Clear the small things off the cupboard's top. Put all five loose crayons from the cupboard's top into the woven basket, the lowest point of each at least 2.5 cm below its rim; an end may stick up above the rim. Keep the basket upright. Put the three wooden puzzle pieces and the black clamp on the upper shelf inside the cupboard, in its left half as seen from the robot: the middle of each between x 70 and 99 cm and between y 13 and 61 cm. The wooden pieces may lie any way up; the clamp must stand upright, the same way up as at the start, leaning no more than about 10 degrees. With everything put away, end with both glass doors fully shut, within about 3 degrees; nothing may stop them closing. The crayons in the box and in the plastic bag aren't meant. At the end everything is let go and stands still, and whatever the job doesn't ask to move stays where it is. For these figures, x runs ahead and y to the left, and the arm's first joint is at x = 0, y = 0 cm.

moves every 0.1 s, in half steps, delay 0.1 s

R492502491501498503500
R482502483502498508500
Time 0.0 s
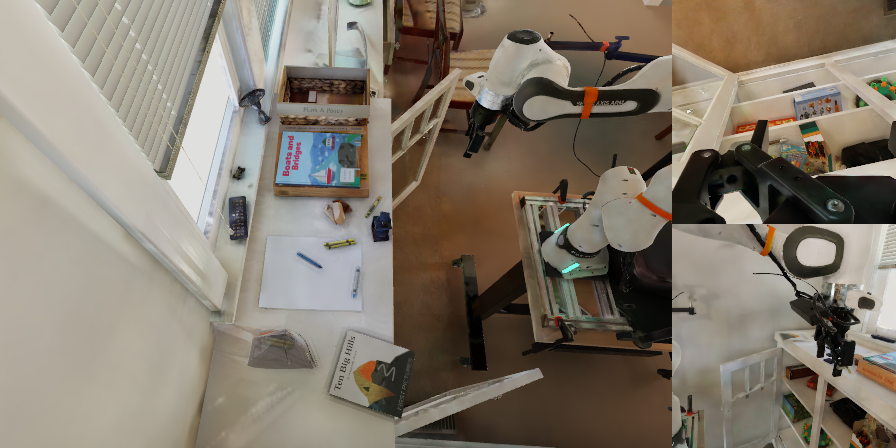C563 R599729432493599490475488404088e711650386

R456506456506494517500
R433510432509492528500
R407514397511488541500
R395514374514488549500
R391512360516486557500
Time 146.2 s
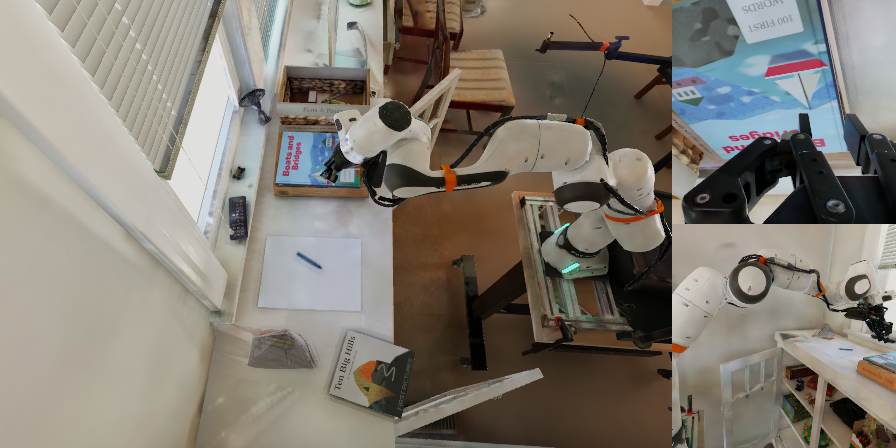C563 R492728403457587523465507407031e640679378

R475550350503512515500
R475552350503512515500
R474554352502512517500
R471554352502512517500
R469550365502510517500
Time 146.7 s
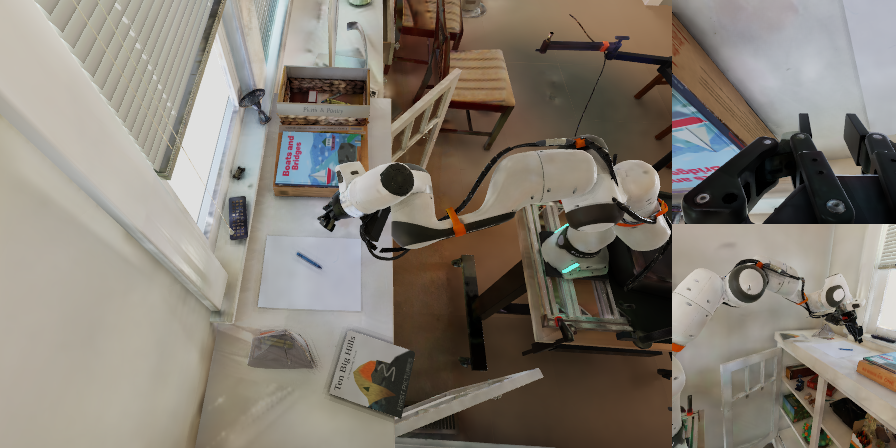C563 R491738373455586524458504409031e641680367

R469544377503508515500
R467532403503506515500
R465520427503506515500
R463506451506504515500
R463500468506504515500
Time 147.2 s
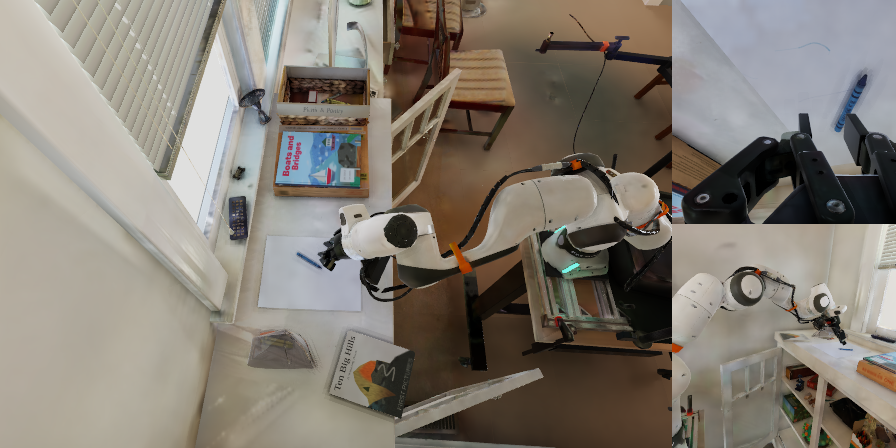C563 R492746354454585525454501411031e640684359

R464496478505502512500
R464496482505502512500
R467494486505500512500
R468494487506500510500
R470494488506500510500
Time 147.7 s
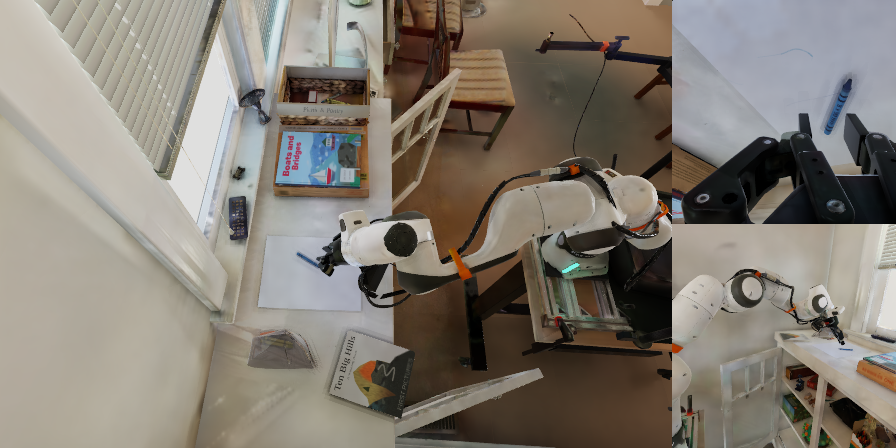C563 R491747352453585526454501411031e639686358

R470492488506500510500
R470494488506500510500
R470494488504500509500
R474496490504500509500
R479496493503500506500
R486496497
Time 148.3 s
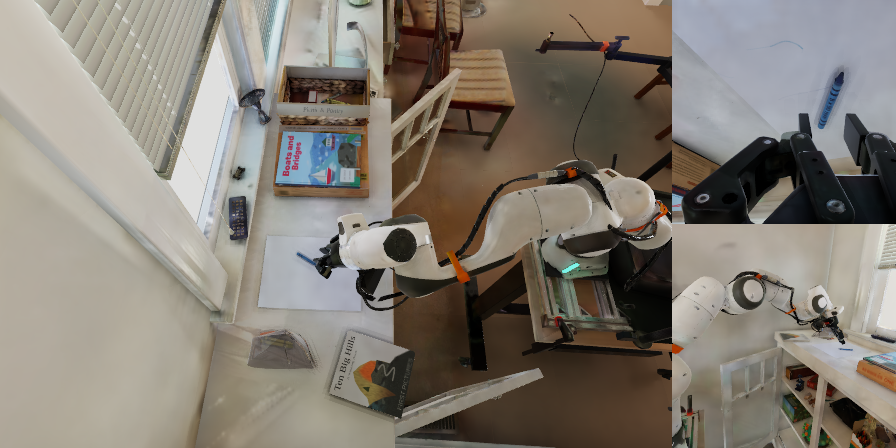C563 R488746351450582528453501412031e638688357

R493496501
R499496502
R502498504
R503498502
R503500502
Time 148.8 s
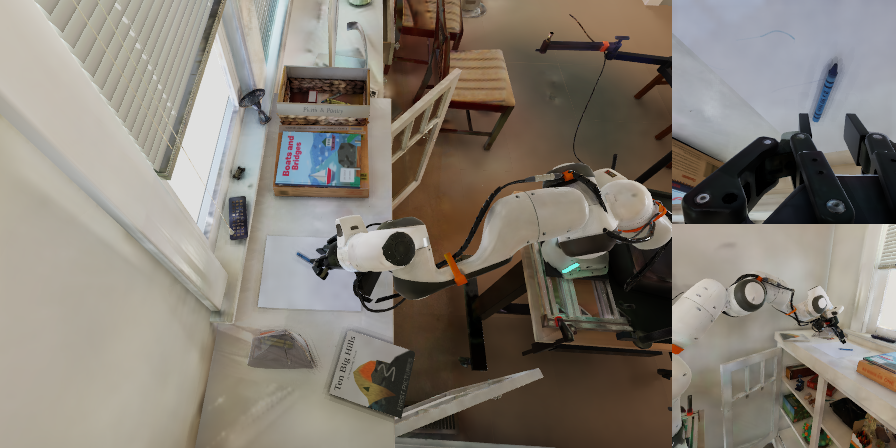C563 R487746351449581528453501412031e637689357

R504500500
R504500500
R504500500
R504500500
R504500500
R504500500
R504500500
R504500500
R505500498
R505500498
R505500498
R497510501498498499500
R489520503
R478534506498496499500
R466544508500494500500
R459548507500492500500
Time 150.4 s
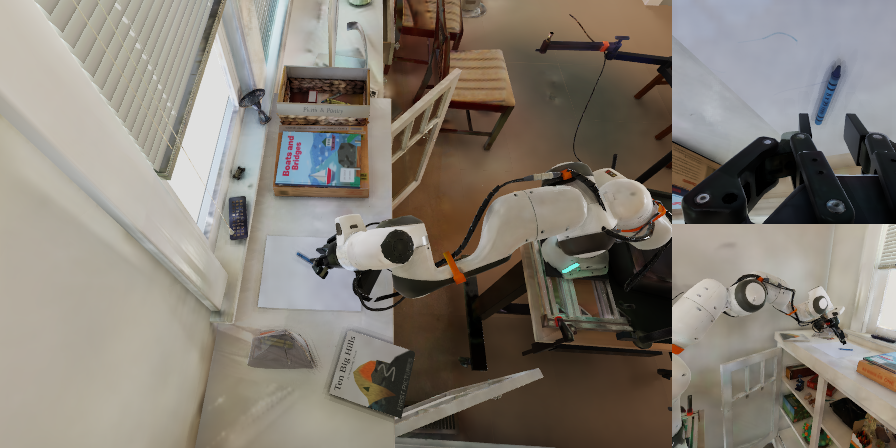C563 R486748352450582527453501412031e636690358

R454546504502492501500
R453538501501492503500
R458532497500494504500
R465524494500494504500
R468518491498494503500
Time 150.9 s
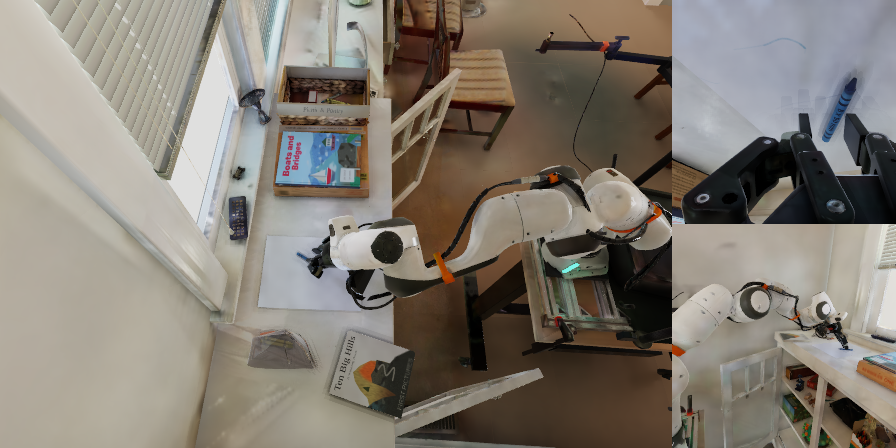C563 R483754354451582528453502412031e633695359

R474512490498494503500
R475510491498494503500
R478508490499494502500
R480508491499494502500
R483508490499494502500
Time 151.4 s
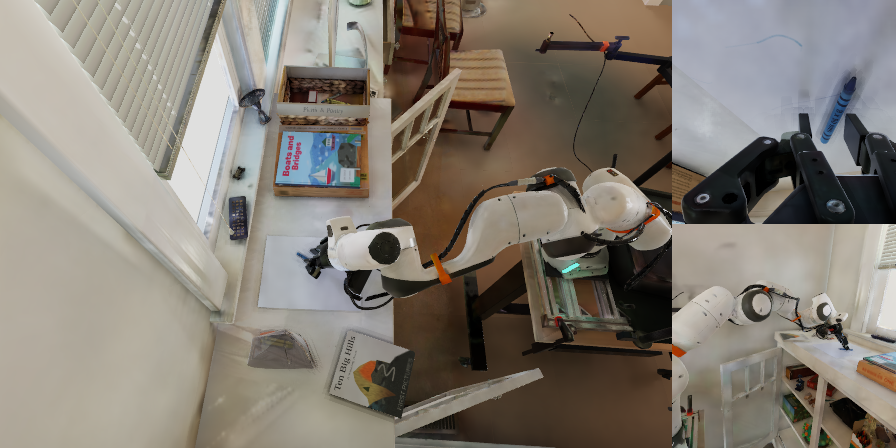C563 R481755354450582528453501412031e632698359

R484510491499494502500
R485510494
R489506496
R489502499
R493498501
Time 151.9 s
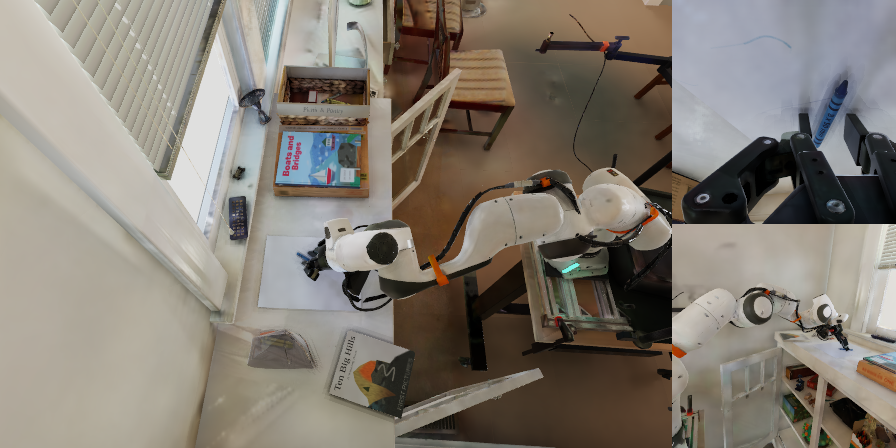C563 R480756353449582526456501410031e631700359

R497496501
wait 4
R504500500
R504500500
R504500500
R505500498
R505502498
R504502500
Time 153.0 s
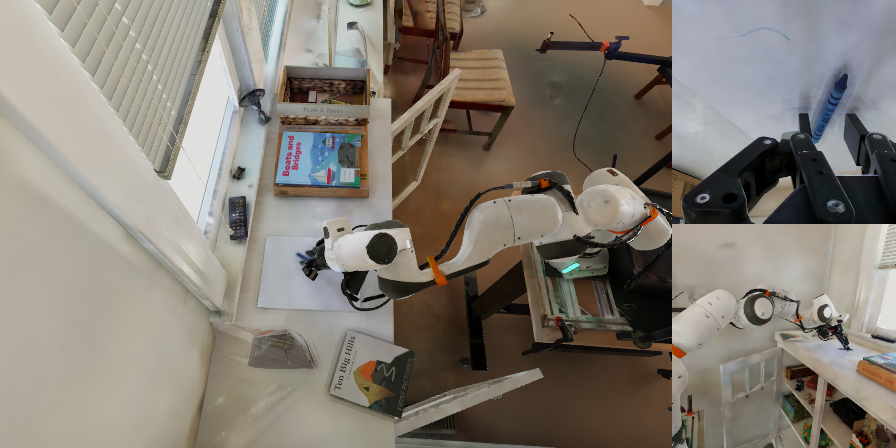C563 R479756353448581526456501410031e630701359

R504502500
R503502502
R503500502
hold
hold
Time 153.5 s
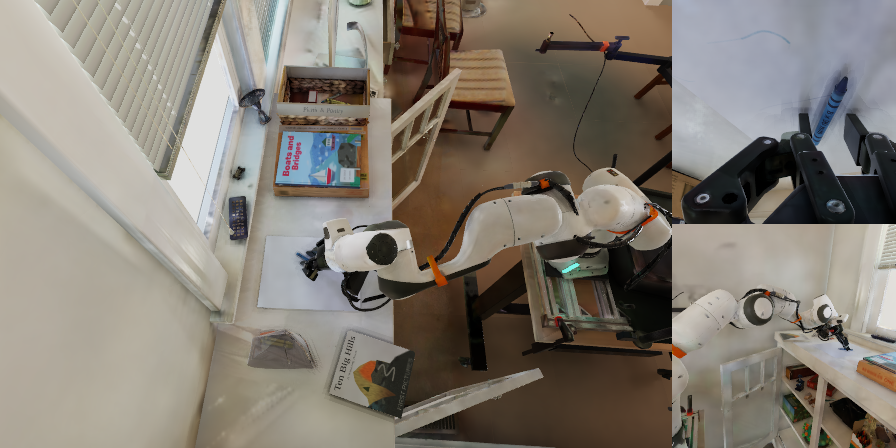C563 R479756353448582526456501410031e631701359

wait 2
R503498499500500500470
R503498499500500500470
R503500499500500500472
R502500501500500500482
R500500500500500500492
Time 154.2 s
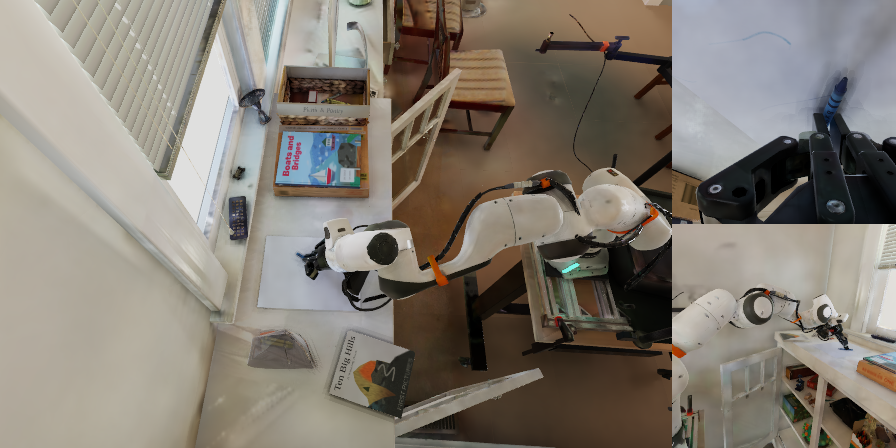C563 R479756353448582526456501410007e631700359

R499500502500500500494
R500500500500500500494
R500500500500500500494
R500488500
R500478500
R501452519
R502432540
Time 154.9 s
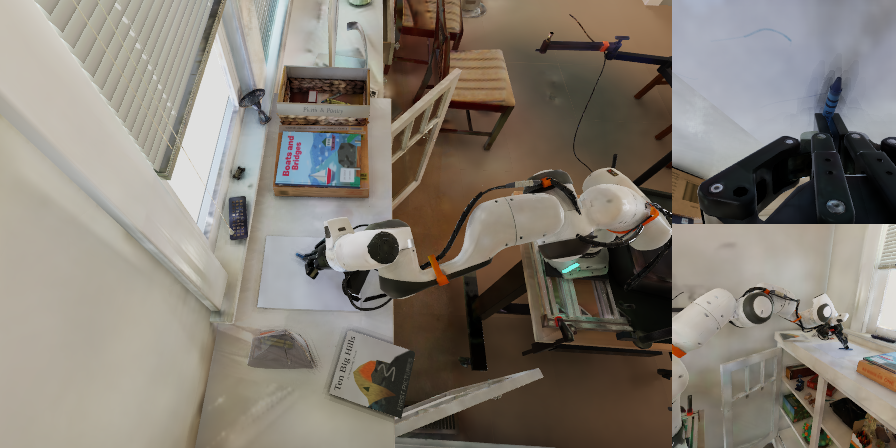C563 R479754353448581526456500410007e631698360

R502426586497502501494
R501430627494504499494
R501438657492504498494
R498444666491502500494
R498448662490500501494
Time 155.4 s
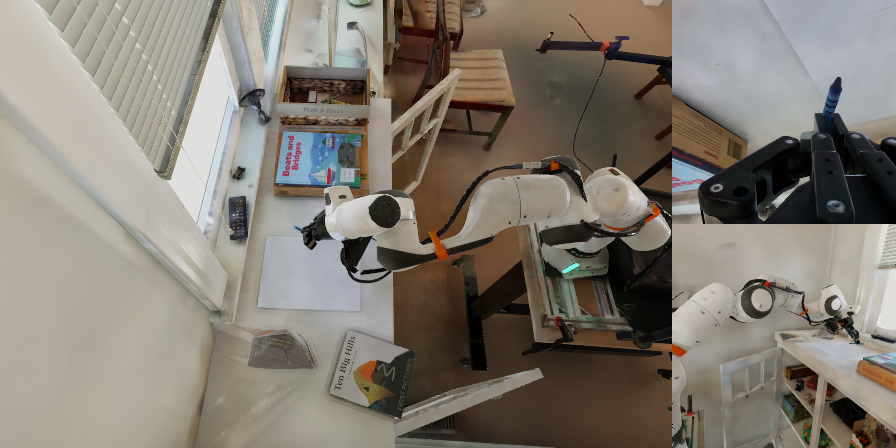C563 R478740376447581526452497412007e632693367

R494450653492498502494
R497452648491498504494
R498450646491498504494
R501450648490498506494
R503450649490498506494
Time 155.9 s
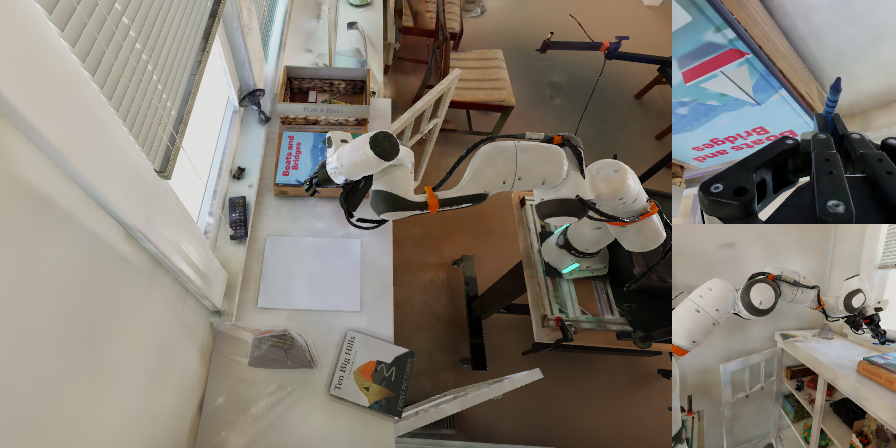C563 R479731407446581524450491414007e633688380

R508450652489498507494
R510450653491498508494
R516454654491498508494
R521454654490498510494
R528458654490498510494
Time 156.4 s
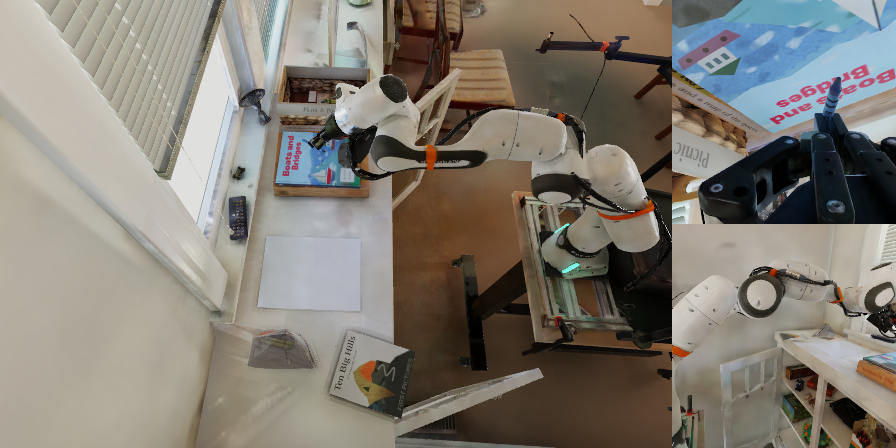C563 R484723438443580520448484416007e635686393

R534460655490498510494
R539462653491500511494
R540462652490500513494
R540472649490500513494
R537478645490498513494
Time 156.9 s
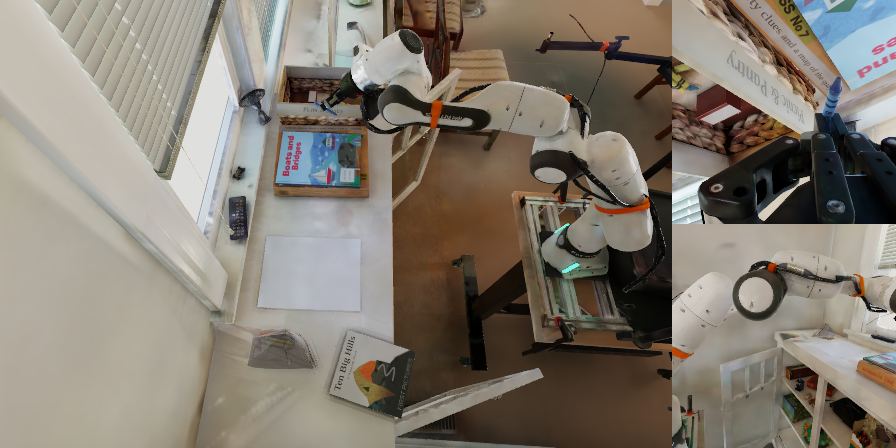C563 R493717468439577517446476419007e639686405

R527516623492498507494
R515550603491496500494
R501588572491494495494
R489610551492494493494
R487612539493494492494
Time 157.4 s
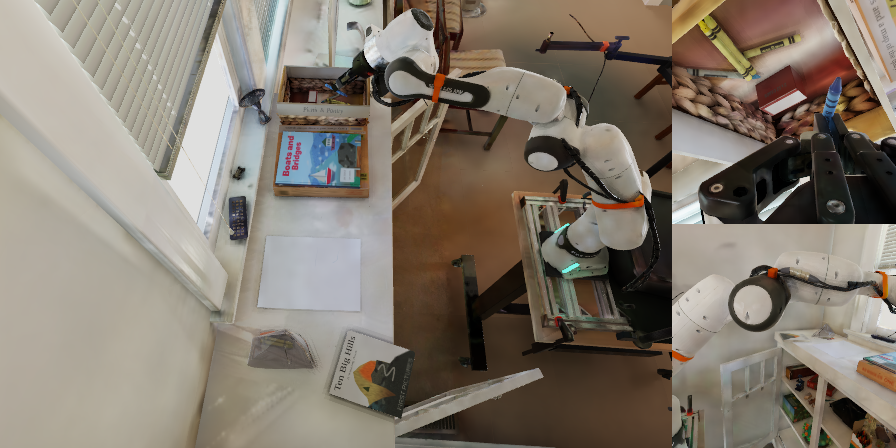C563 R499725486439578514445471421007e640690414

R491604532493494492494
R494582527495494493494
R500564525494496494494
R500542521495496497494
R499528518495496497494
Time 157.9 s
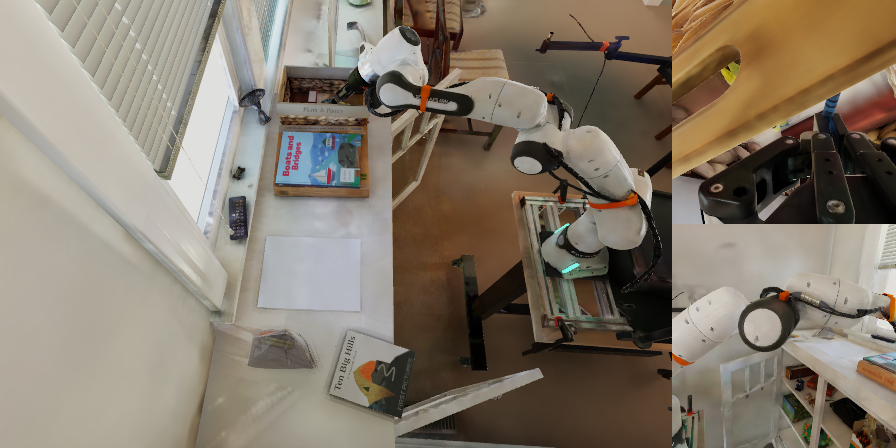C563 R499742490444582512444473422007e637698418

R499516513497494498494
R498510512497494498494
R499506511
R499504511e496530519
R499504511
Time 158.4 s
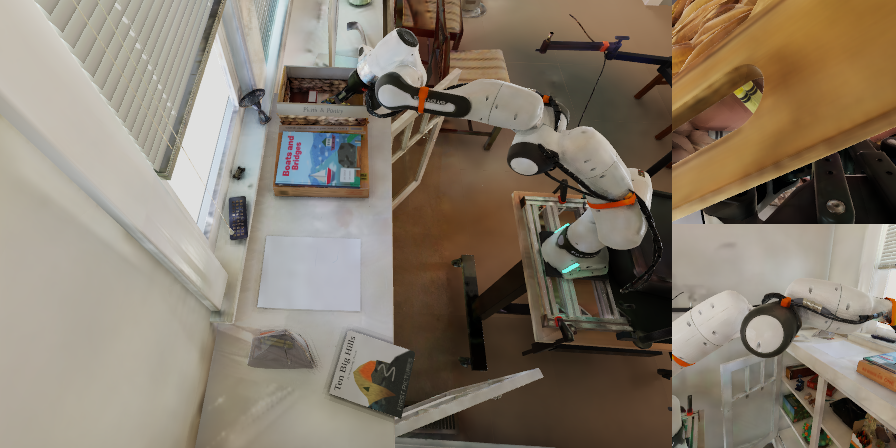C563 R499744490444582511444472422007e636701419

R500504512
R502504513
R498496515
R493482512
R490470506504498505494
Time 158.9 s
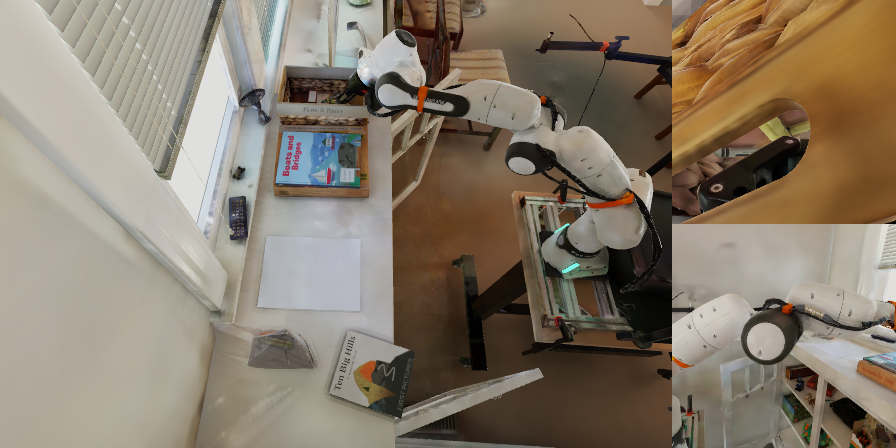C563 R500749492446584508445471422007e636704421

R490466501504500505494
R492472498
R497484498
R501496498
R503504499
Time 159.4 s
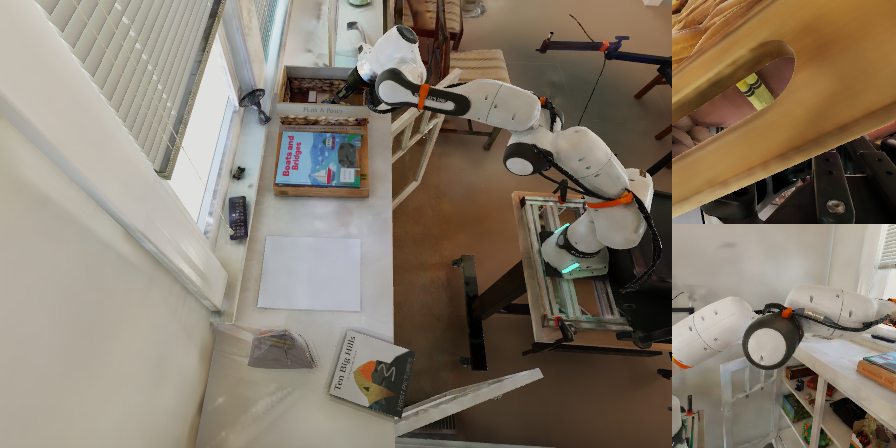C563 R499744492444582509446472421007e636705421

R503506499
R503506499
R503504499
R501504498
hold
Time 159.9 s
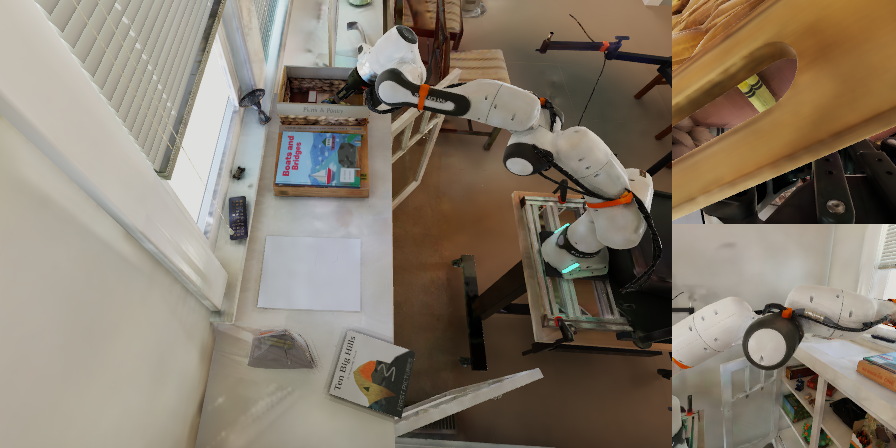C563 R499745492444582509446472421007e636705421

hold
hold
hold
R501496503
R502496504
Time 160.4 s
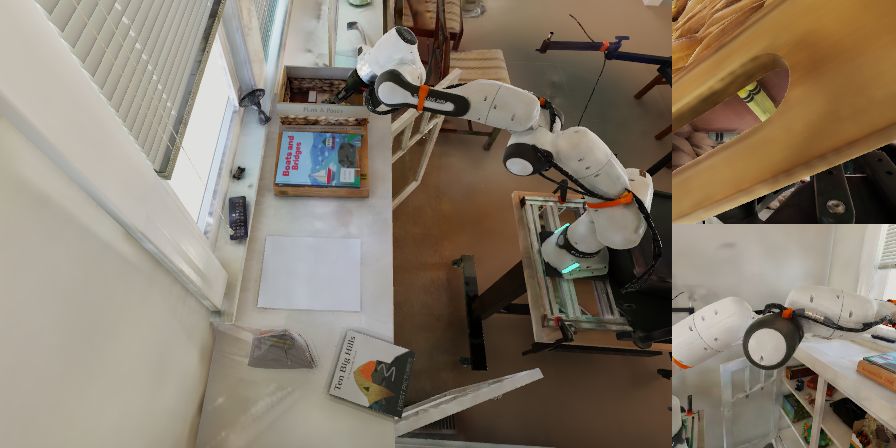C563 R499745492444583509445471421007e636705421

R501496503
R502496501
R502496501502500501516
R501498498502500501516
R501498498500498500516
R501500498500498500507
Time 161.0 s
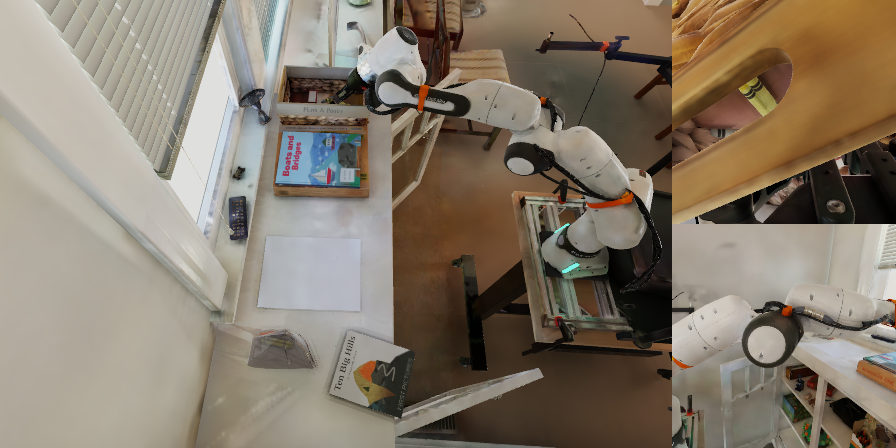C563 R499745492444582510445472422023e636704421

hold
hold
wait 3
R499488497
R496476495501498503500
R494444487503498506500
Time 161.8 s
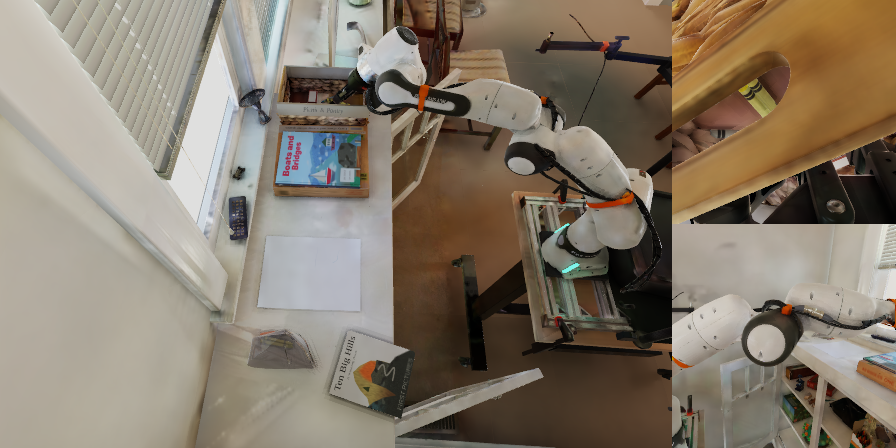C563 R499744492444582510445472421023e636703420

R489416480506498510500
R488382468506498513500
R491360458506498513500
R525364480505502507500
R560374504503506499500
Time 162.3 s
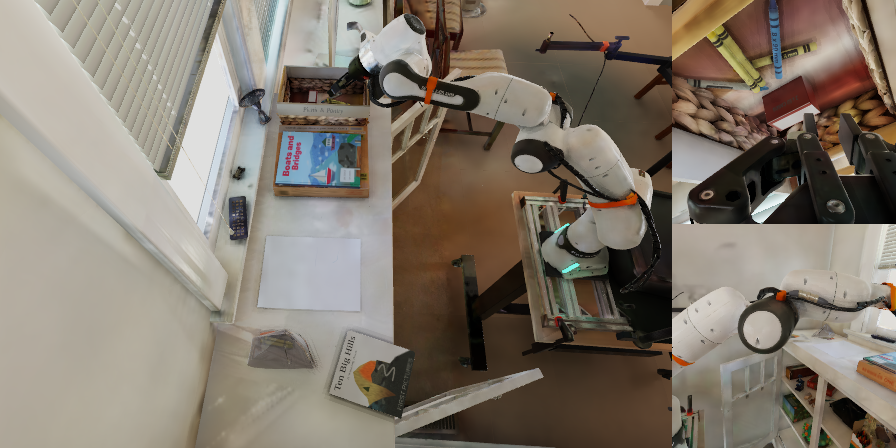C563 R497723487437577512449471419023e639696418

R602424547497510489500
R632466575491512479500
R649502594488512473500
R652518600488512473500
R645534596488510473500
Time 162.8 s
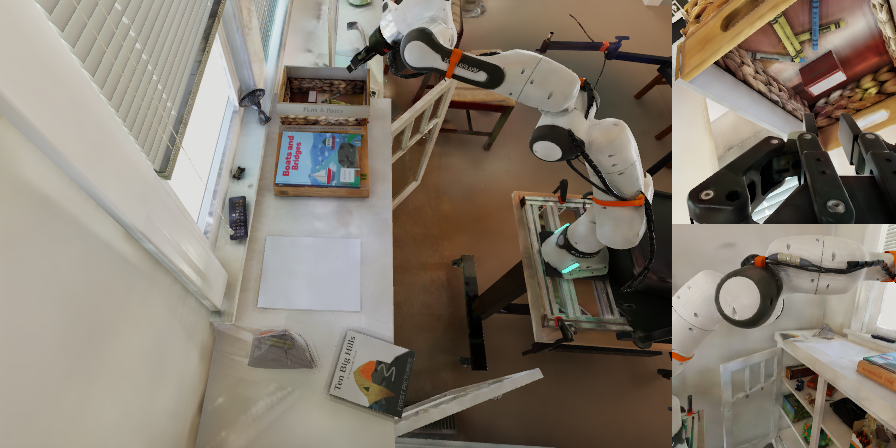C563 R518713502445582515440474424023e646685419

R639544591490508473500
R632562584491508472500
R625576580492506473500
R616592575492506473500
R609604571491506474500
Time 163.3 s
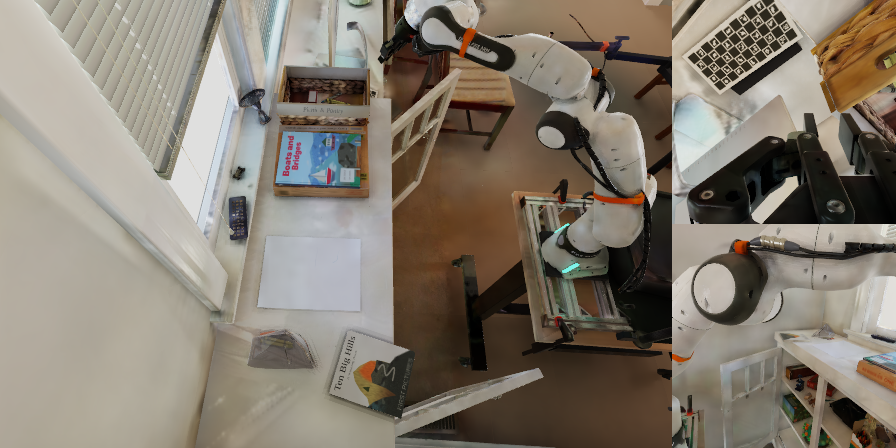C563 R544723520460591514431481430023e653683425

R602618567493506475500
R593628567493506475500
R584638563495506476500
R577642562495506476500
R574644565497506477500
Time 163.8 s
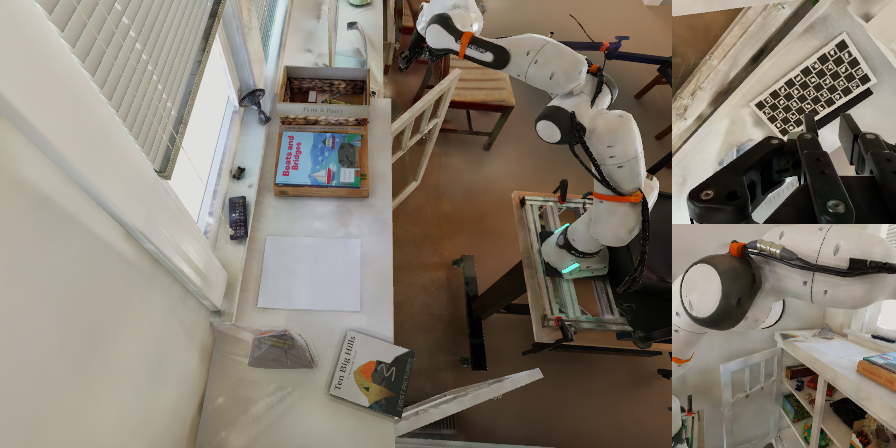C563 R564746533475596511425488435023e655686430

R572642568498506478500
R564642569499506481500
R558640568499506481500
R537634556502504488500
R517628547504500493500
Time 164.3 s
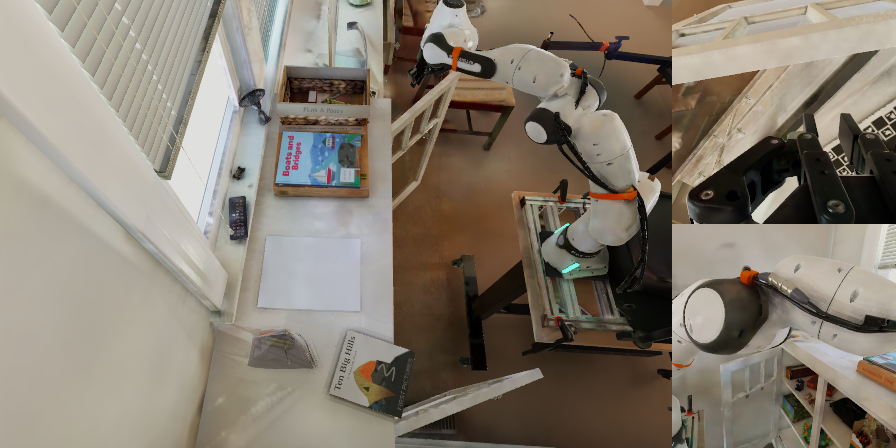C563 R580773542489599508420496440023e654694436

R496604535505498498500
R486584524
R481556517
R480538514
R480522511
